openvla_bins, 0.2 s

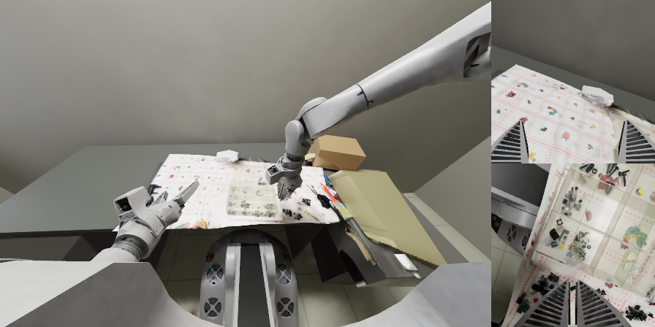R 164 156 626, -1 75 66, -37 -62 70, 7. L -238 93 506, -1 -33 94, 94 -33 -11, 119. Base. Camera 596, 1 -75 -67

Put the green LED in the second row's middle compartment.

110 112 123 129 94 99 10 128 128 128 128 128 128 253 128 128 128
